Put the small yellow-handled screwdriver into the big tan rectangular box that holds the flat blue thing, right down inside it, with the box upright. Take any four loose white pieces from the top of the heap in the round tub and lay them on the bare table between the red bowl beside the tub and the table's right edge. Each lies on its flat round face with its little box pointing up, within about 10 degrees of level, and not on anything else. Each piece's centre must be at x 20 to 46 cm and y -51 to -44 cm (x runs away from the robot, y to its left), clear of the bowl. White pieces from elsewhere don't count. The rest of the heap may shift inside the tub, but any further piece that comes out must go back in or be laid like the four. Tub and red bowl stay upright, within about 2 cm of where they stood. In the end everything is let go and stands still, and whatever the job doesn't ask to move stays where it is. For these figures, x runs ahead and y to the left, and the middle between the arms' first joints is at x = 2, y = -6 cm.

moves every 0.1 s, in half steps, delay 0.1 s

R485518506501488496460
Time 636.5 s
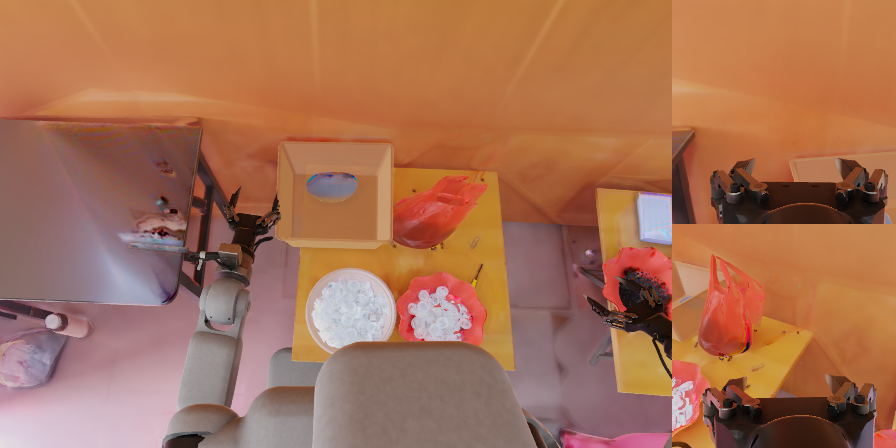C570 R649760310461558571588501547088e621716188 L455761370513525596599500487088e431754209

R468534510499476490460
R460542514498468486460e538468527
R460542514500464485469e545458532
R463544510498464486481
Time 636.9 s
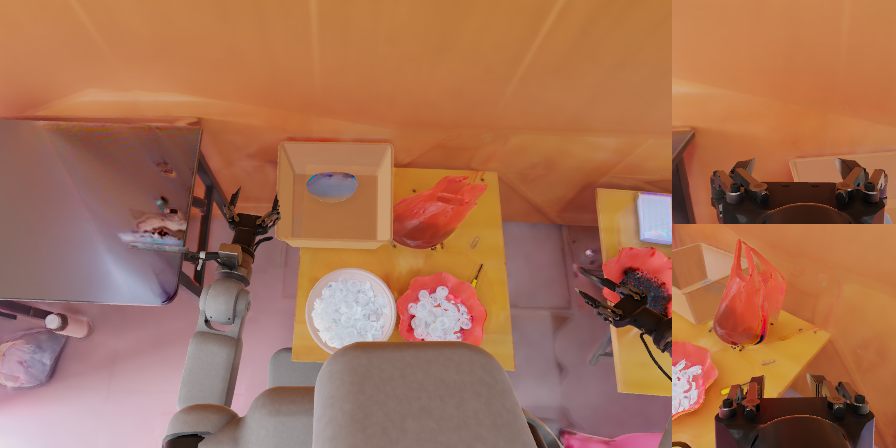C570 R642767313452562562575493565037e626713192 L455761370513525596599500487088e431754209

R465542509496466486491
R468536512498464486500
R468534512500464485500e544452551
R471536509498464484500e545444552
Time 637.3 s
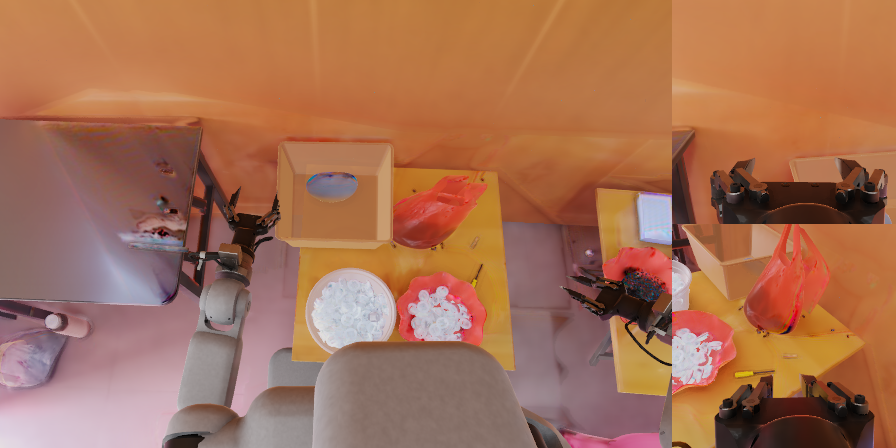C570 R635775315444567549556486582029e634706201 L455761370513525596599500487088e431754209

R472536505496464485500
R473534507498464486500
R473532509500464485500
R475532508500464484500e529452563
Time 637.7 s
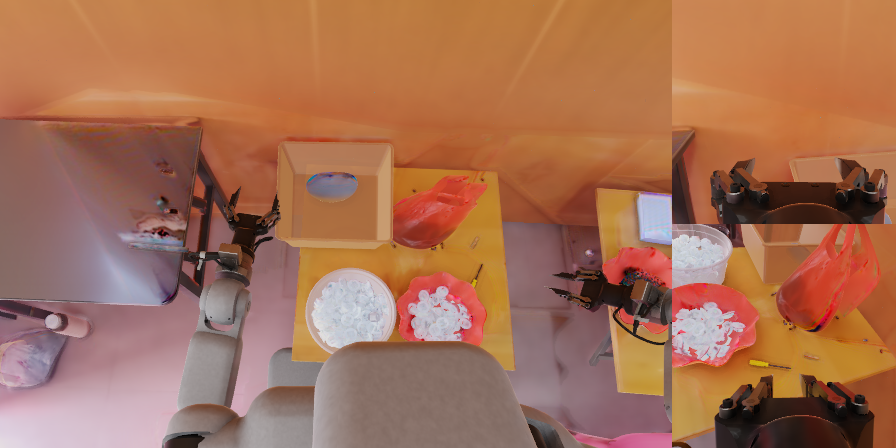C570 R628783317441575531527481595029e641697215 L455761370513525596599500487088e431754209

R476532510500464484500e525452566
R477532506498464484500
R475532507498466486500
R476528510500464485500
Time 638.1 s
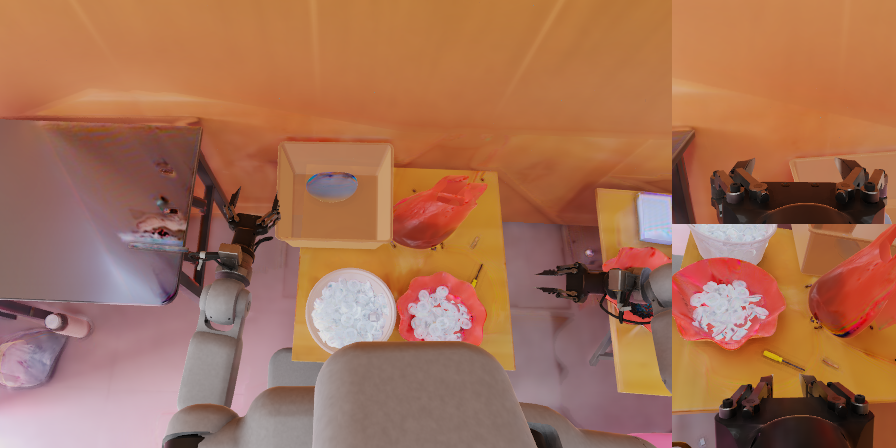C570 R623789318444581515499481598029e643696226 L455761370513525596599500487088e431754209

R474526513500464485500
R471528514501464487500
R469528514503464487500
R471528516503464487500e491526544
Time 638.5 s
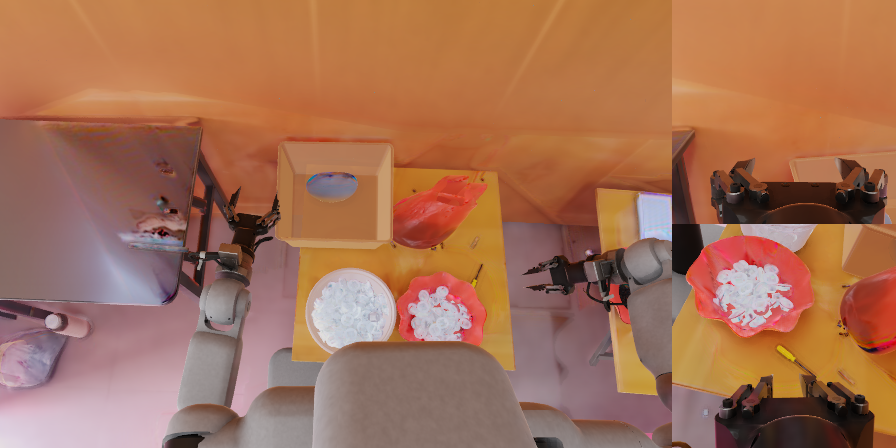C570 R619795319450587503475482595029e642702233 L455761370513525596599500487088e431754209

R468528512500464485500e492518548
R470530512500464485500
R466532511501462487500
R466534511501464487500e485522547
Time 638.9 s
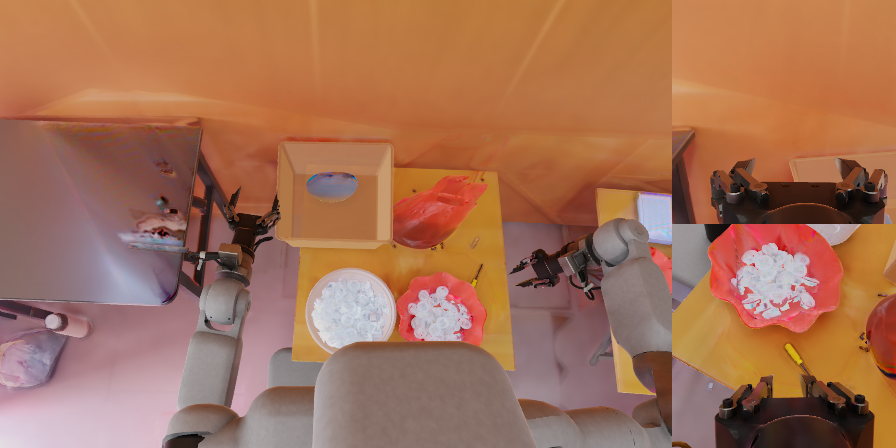C570 R613802322462592490446487583029e638709243 L455761370513525596599500487088e431754209

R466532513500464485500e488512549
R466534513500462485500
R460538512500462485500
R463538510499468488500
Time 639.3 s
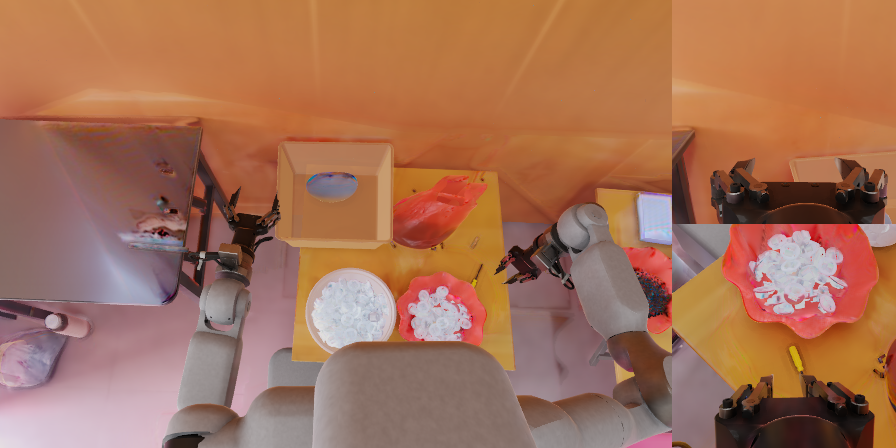C570 R608809323474595483428493569029e636710251 L455761370513525596599500487088e431754209

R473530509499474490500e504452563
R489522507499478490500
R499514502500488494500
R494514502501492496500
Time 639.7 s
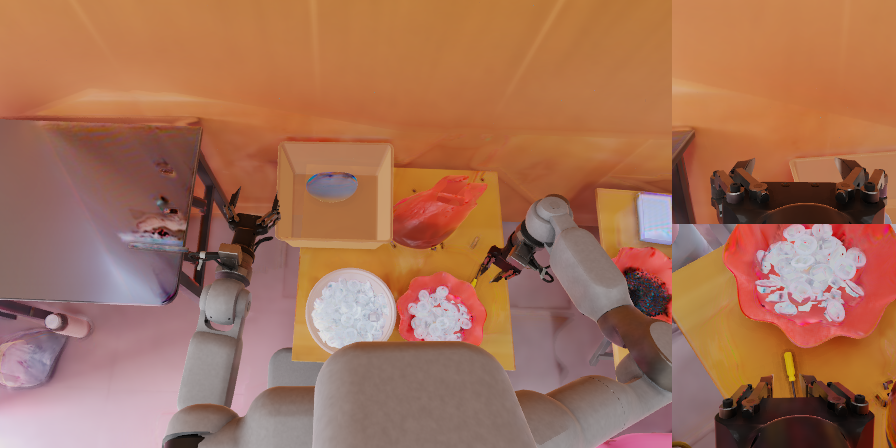C570 R603814325482596480418497557029e635706261 L455761370513525596599500487088e431754209

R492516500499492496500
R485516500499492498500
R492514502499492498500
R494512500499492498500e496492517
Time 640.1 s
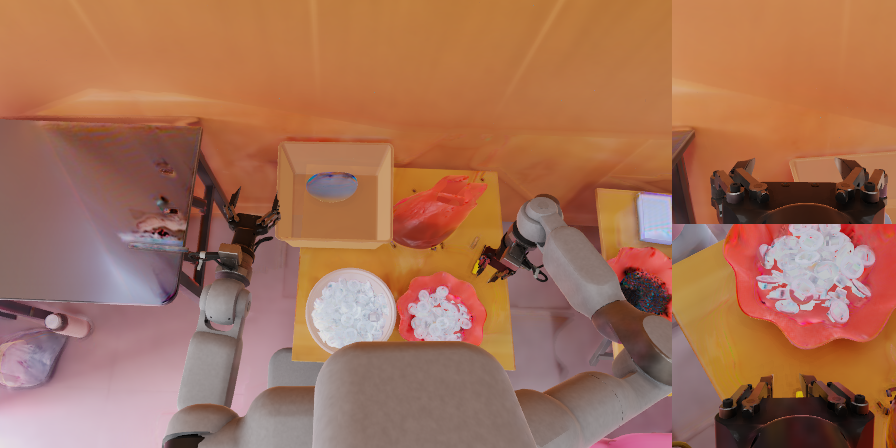C570 R602817325485597479415499553029e634706263 L455761370513525596599500487088e431754209

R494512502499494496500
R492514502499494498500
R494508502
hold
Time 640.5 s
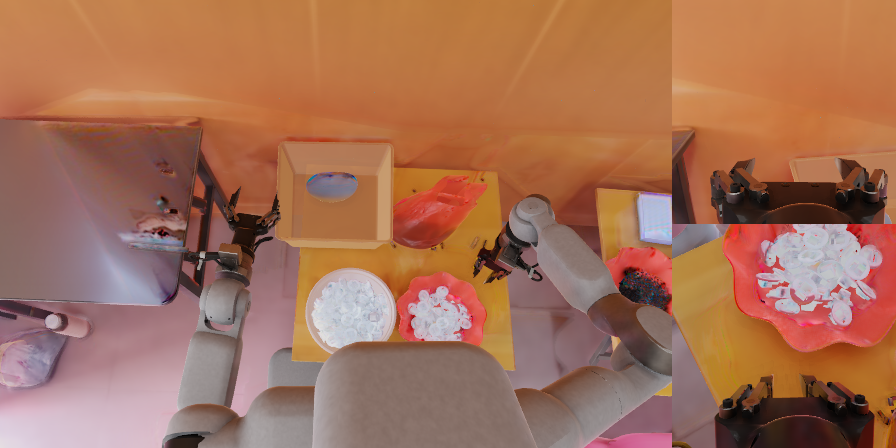C570 R601819325487597478413500550029e634704266 L455761370513525596599500487088e431754209

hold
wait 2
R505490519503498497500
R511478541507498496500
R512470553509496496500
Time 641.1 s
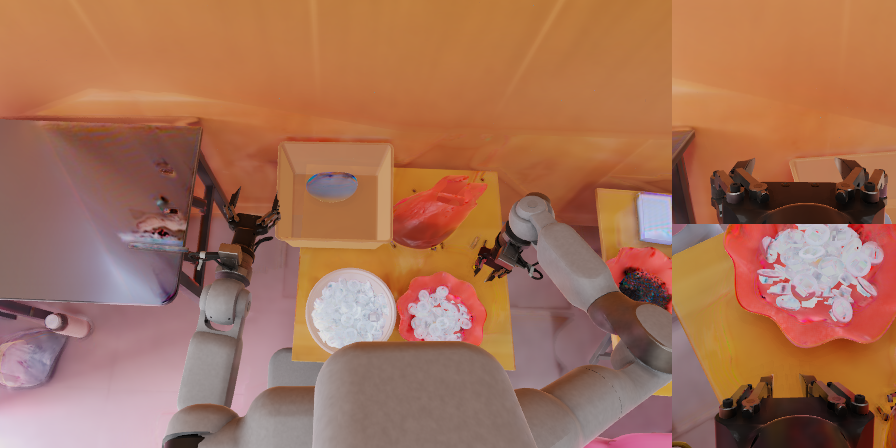C570 R602817329489597480413500549029e633703268 L455761370513525596599500487088e431754209

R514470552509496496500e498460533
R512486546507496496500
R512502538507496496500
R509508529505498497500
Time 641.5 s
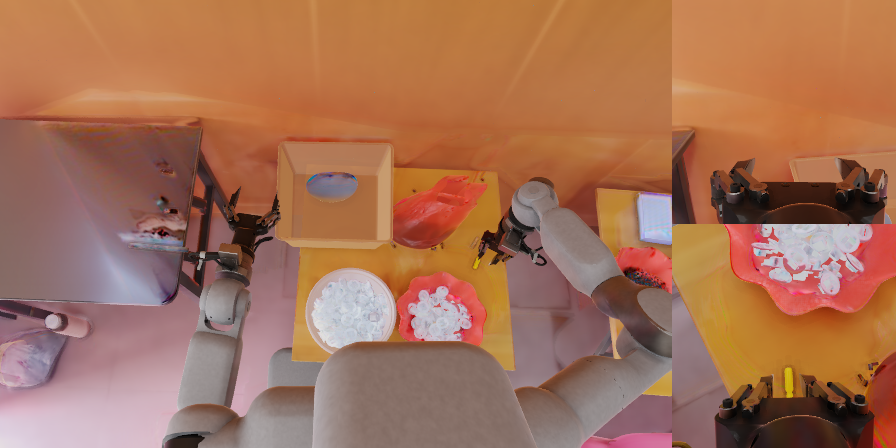C570 R604815339492599486411500547029e632698274 L455761370513525596599500487088e431754209

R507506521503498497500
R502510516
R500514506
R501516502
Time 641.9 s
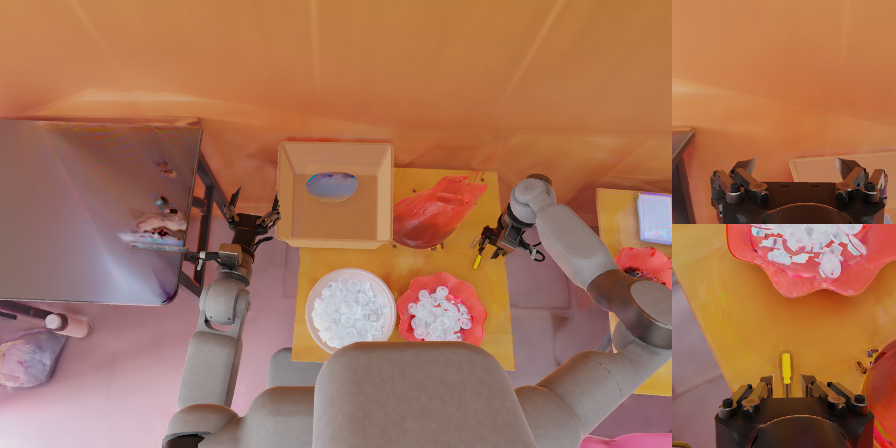C570 R605816341493599487411500546029e631698276 L455761370513525596599500487088e431754209

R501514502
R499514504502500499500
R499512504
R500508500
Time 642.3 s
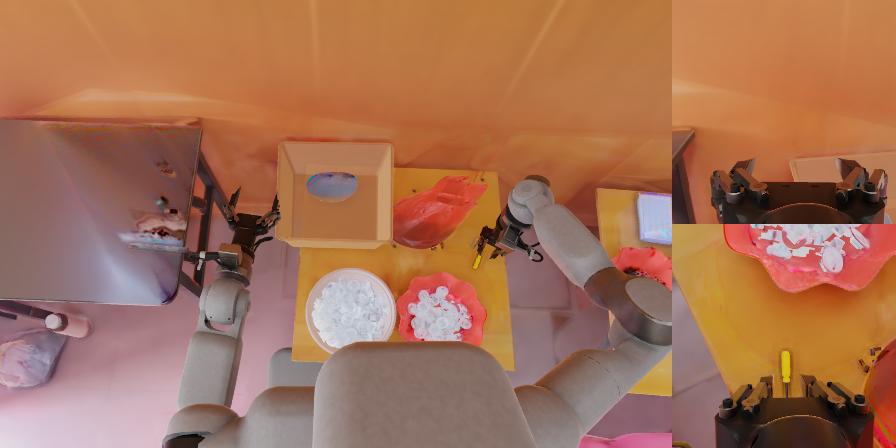C570 R605819342494599488411500546029e630698277 L455761370513525596599500487088e431754209

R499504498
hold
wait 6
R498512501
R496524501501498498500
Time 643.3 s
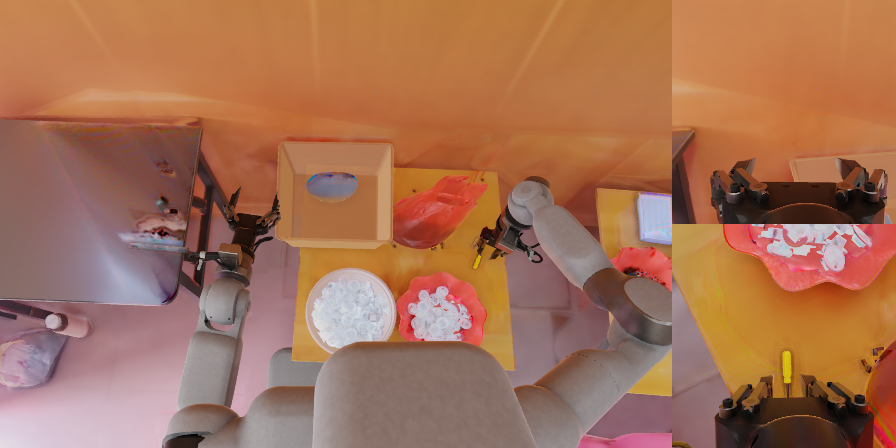C570 R605820342494599488411500546029e630699277 L455761370513525596599500487088e431754209

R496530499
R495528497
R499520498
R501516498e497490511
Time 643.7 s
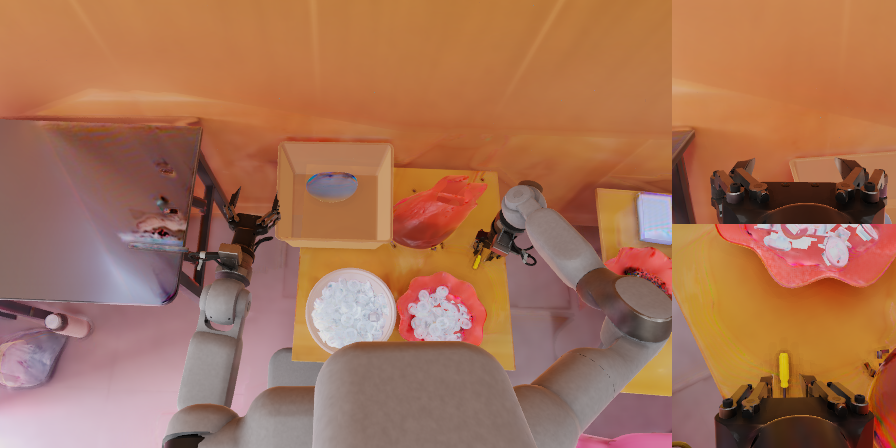C570 R604825342495599489411500545029e628701279 L455761370513525596599500487088e431754209

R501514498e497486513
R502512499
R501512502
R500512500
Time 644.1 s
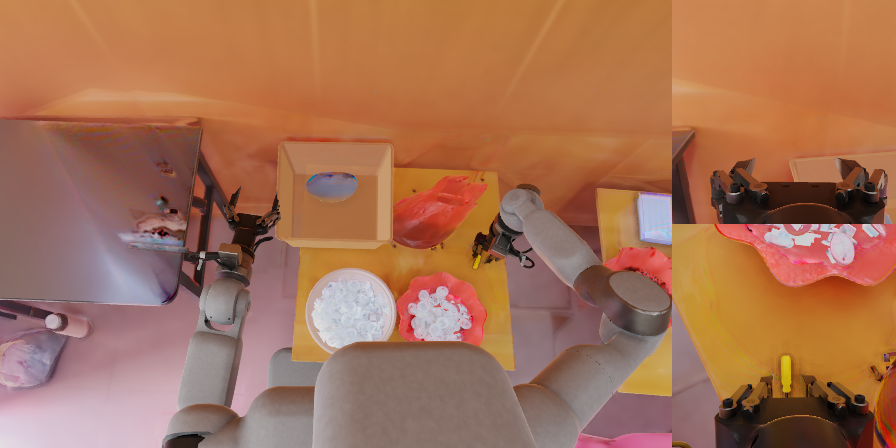C570 R604828342495599489411500545029e627700280 L455761370513525596599500487088e431754209

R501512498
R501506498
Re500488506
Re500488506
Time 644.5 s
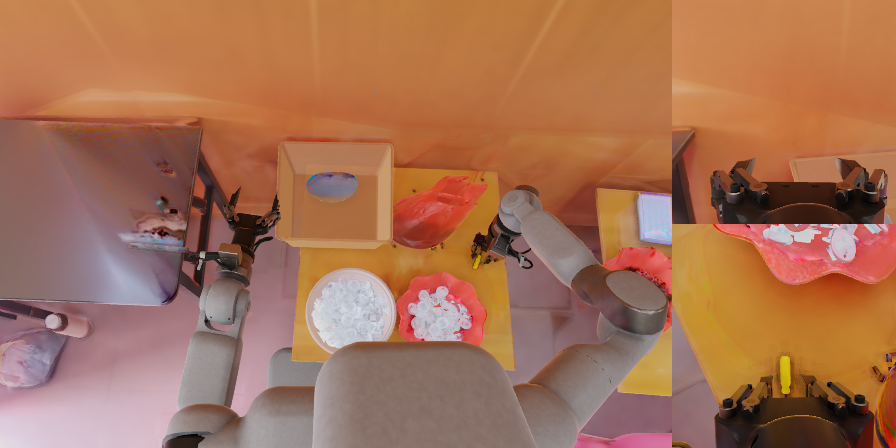C570 R604829341495599488411501545029e627701281 L455761370513525596599500487088e431754209

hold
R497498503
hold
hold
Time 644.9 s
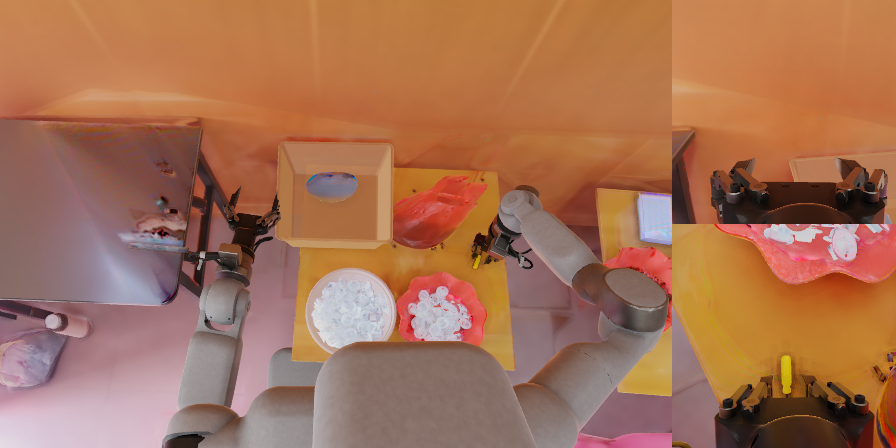C570 R604829341495599489411501545029e627700281 L455761370513525596599500487088e431754209

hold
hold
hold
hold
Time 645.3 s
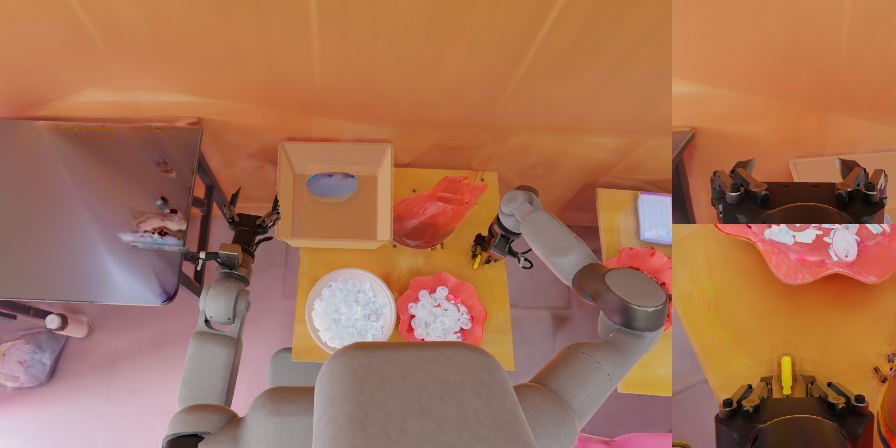C570 R604829341495599488411501545029e627700281 L455761370513525596599500487088e431754209

R500500500502500499471
R500500500502500499471
R502500499500500500481
R506500498500500500490
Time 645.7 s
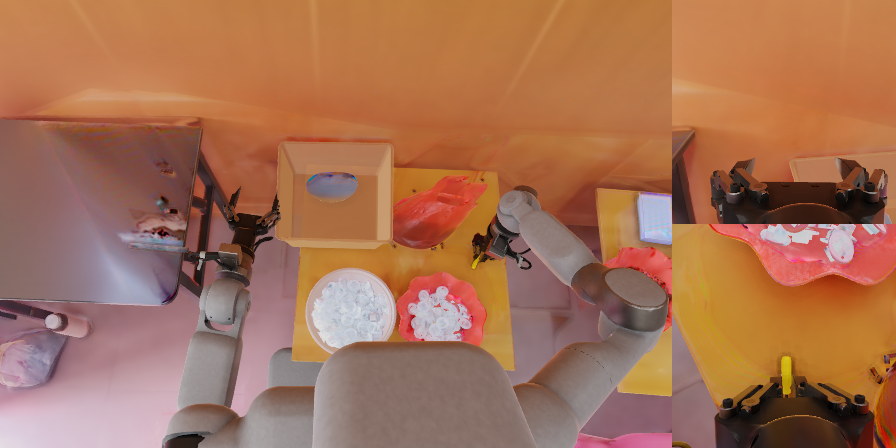C570 R604829341495599489411500545011e627700281 L455761370513525596599500487088e431754209

R504500499500500500490
R502500499500500500490
R491456496
R480412493500498500490
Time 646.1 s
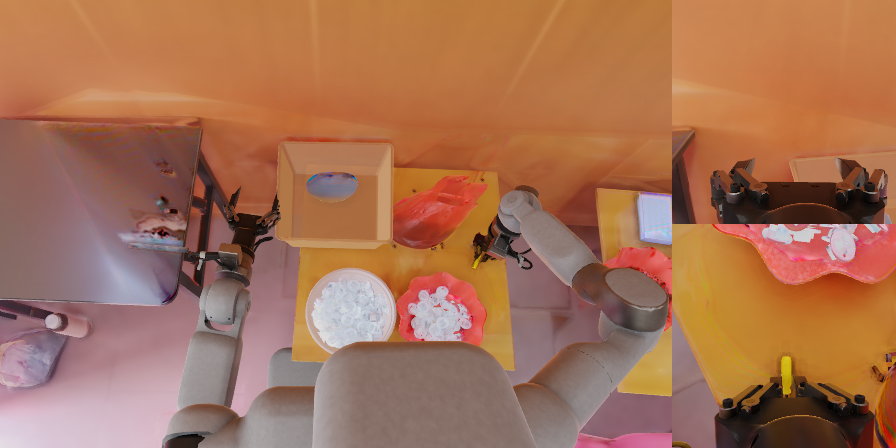C570 R604824340496599488411502545011e629697279 L455761370513525596599500487088e431754209

R445402487504494501490
R415416476505492503490
R395428463503490503490
R398430466504492501490
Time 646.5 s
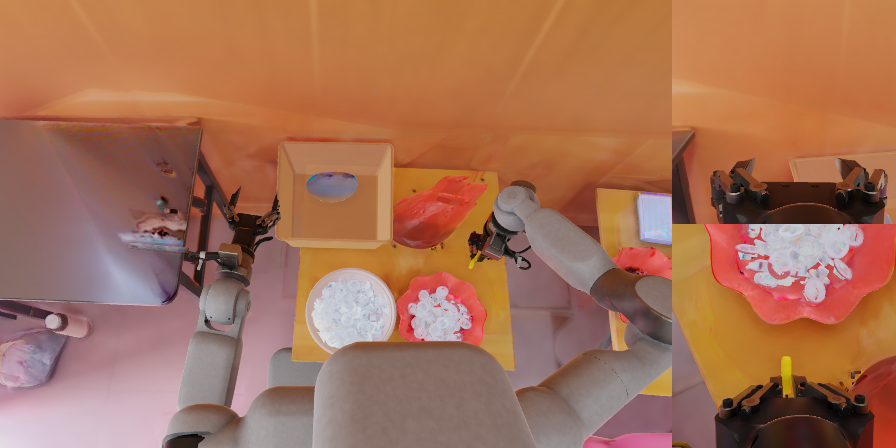C570 R590808335496599490409501542011e633690276 L455761370513525596599500487088e431754209

R435458482502494501490
R474484494
hold
hold
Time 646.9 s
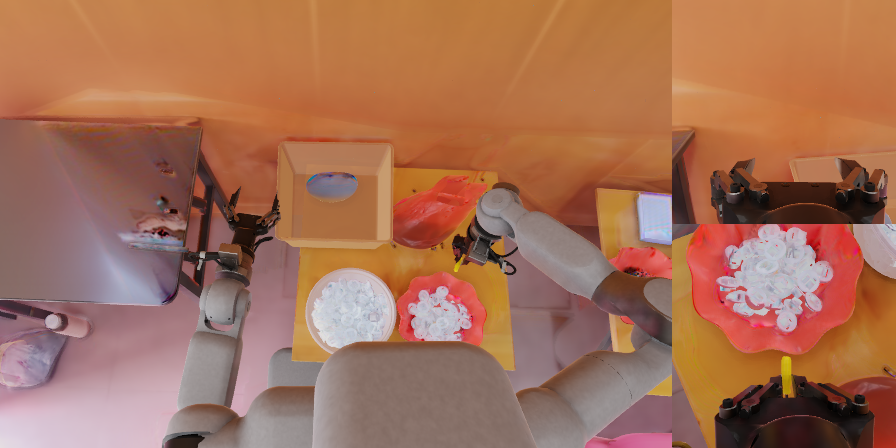C570 R584804333496599491409500540011e634689276 L455761370513525596599500487088e431754209

hold
R477488498
R457480495502496499490
R425456489502492501490
R406436479501492502490
R395428494502492501490
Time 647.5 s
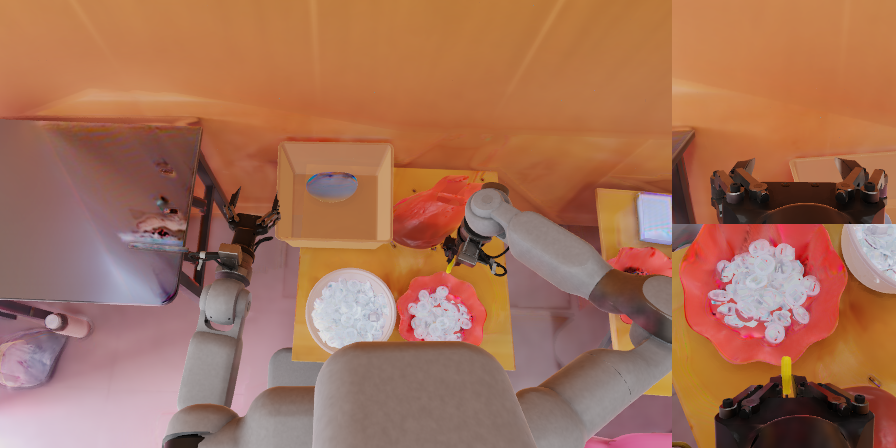C570 R573797330497599491408501538011e632688278 L455761370513525596599500487088e431754209

R397432508502490501490
R419450523502490501490
R442468532504492501490
R456482538502494499490
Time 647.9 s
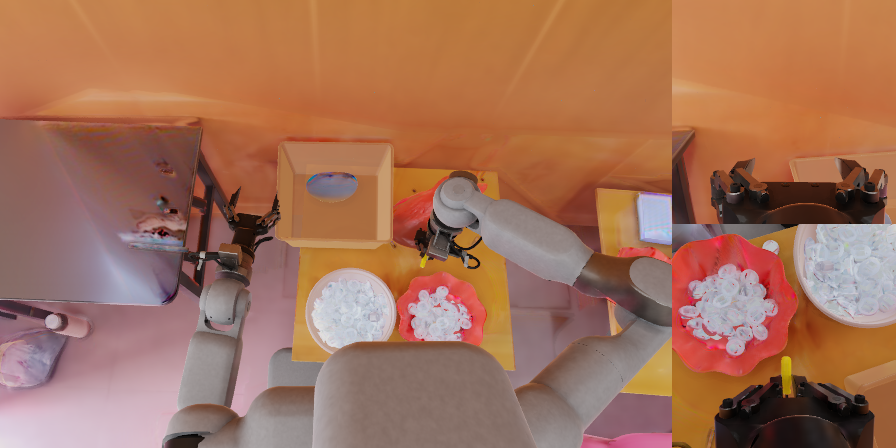C570 R556786333497600492405500532011e626687287 L455761370513525596599500487088e431754209

R457486542502492499490
R458490546502492499490
R462494545502492499490e458478546
R460498545502492499490e454474547
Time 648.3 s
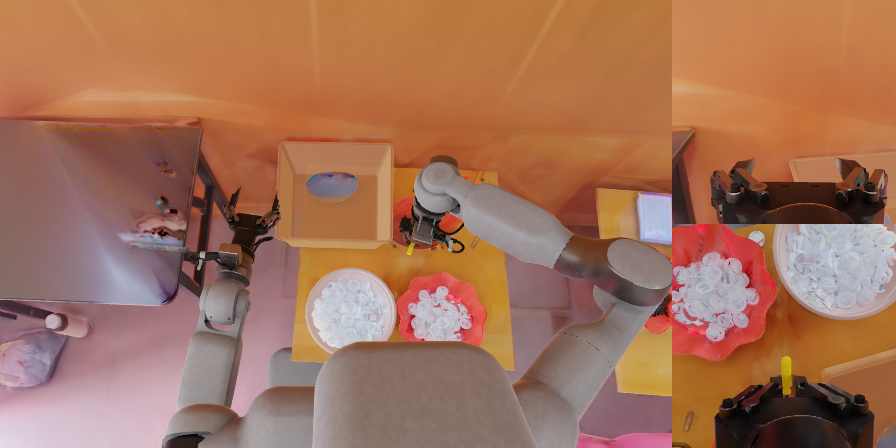C570 R547784341497600492404499526011e619686295 L455761370513525596599500487088e431754209

R465500546502492499490
R460508544502492499490
R460510544502494499490
R456514538502492499490e448490538
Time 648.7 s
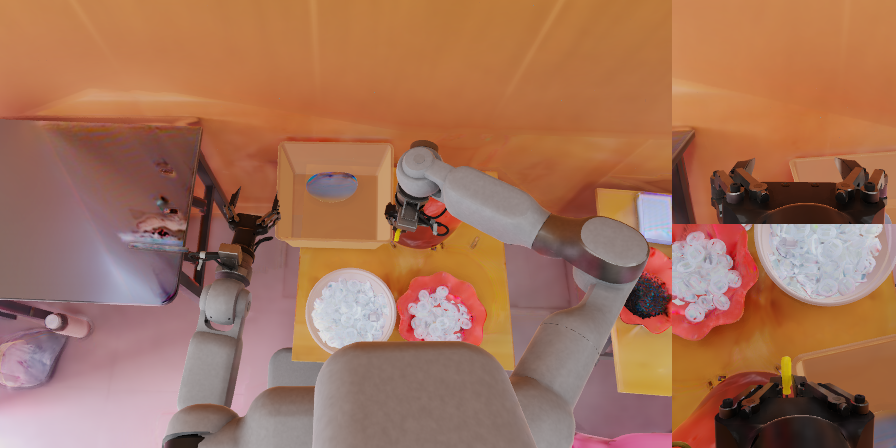C570 R539785350498600494402500521011e610684303 L455761370513525596599500487088e431754209

R458518538502492499490e446488537
R459520533502492499490
R457524532502494499490
R459534525502492499490
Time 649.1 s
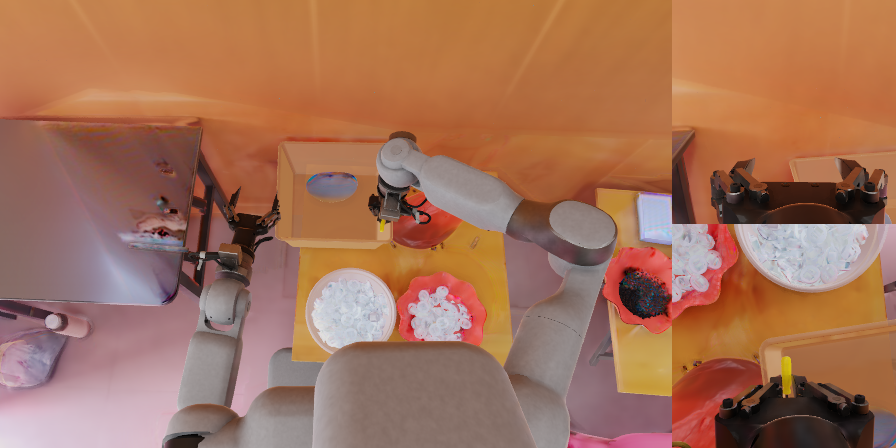C570 R531788357499600495401499515011e599684309 L455761370513525596599500487088e431754209

R459540519500492500490
R467546517499494498490e449516519
R469550516499494498490e451518517
R474554511502492499490
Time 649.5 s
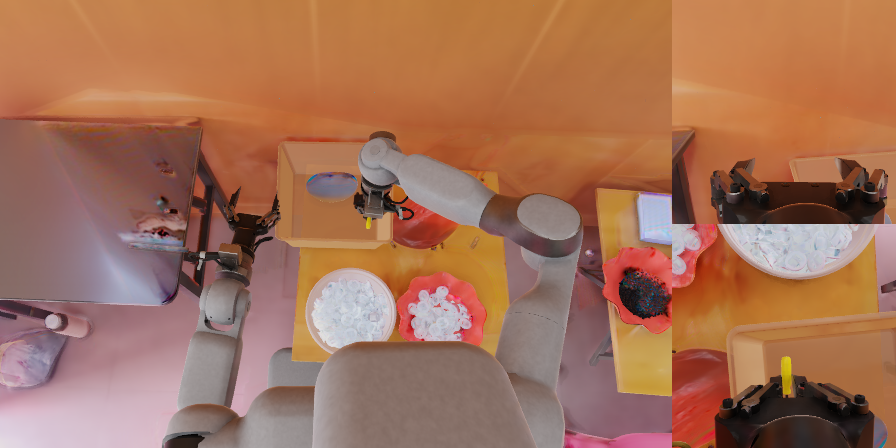C570 R523797361499600495400500509011e590688313 L455761370513525596599500487088e431754209

R477556508502492499490
R482558503500494500490
R485558504500494500490
R490562503499494498490
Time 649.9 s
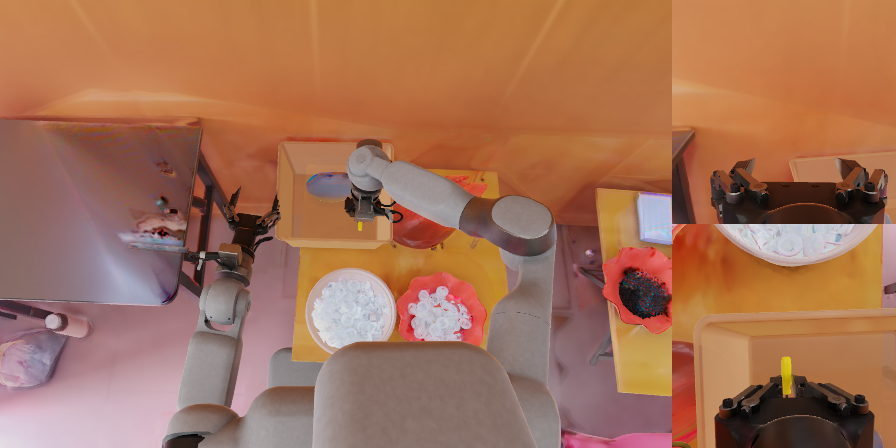C570 R519809363500600497400500504011e582695314 L455761370513525596599500487088e431754209

R492562500499494498490
R494558500
R498548501500498500490
R498540499500496500490
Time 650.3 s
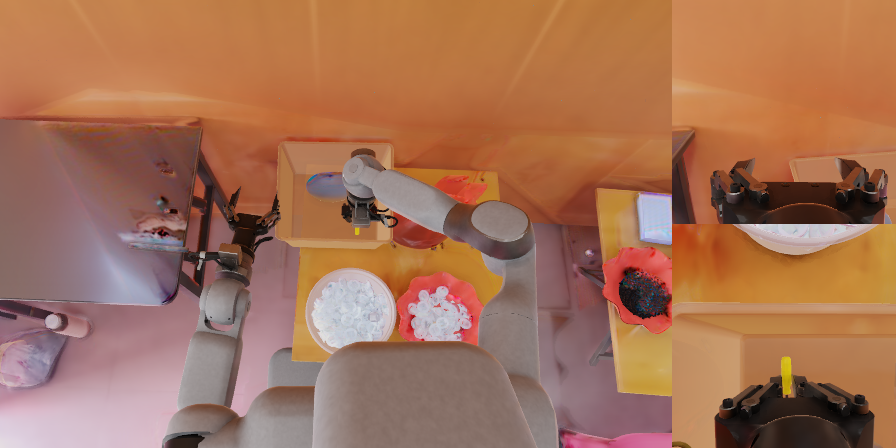C570 R518818363500600497400500501011e577699314 L455761370513525596599500487088e431754209

R498524499
R499520496
R498520499
R497522497
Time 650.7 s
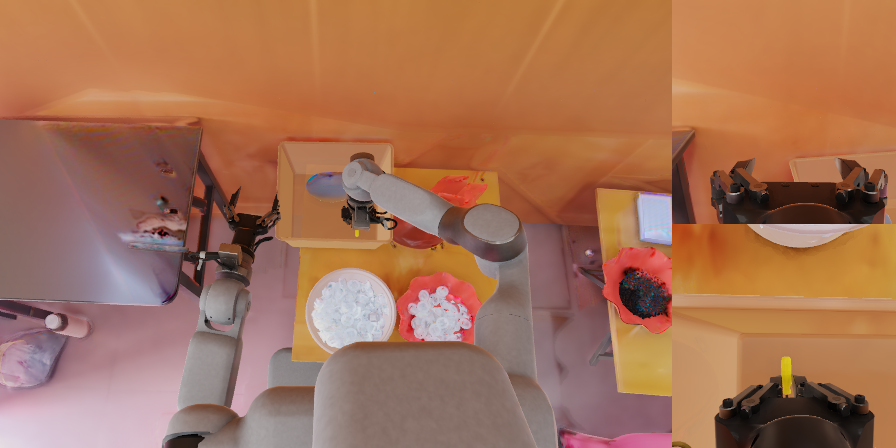C570 R518823363500600497400500500011e575702313 L455761370513525596599500487088e431754209

R497518497
R499516498
R499518498
R497518497
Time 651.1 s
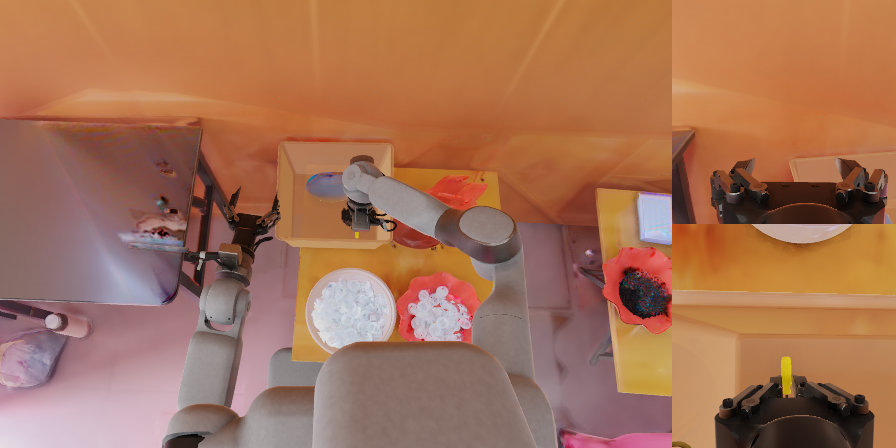C570 R518826363500600497400500500011e574704313 L455761370513525596599500487088e431754209

R497512497
R497508497
R497504497
R497504497e495492503
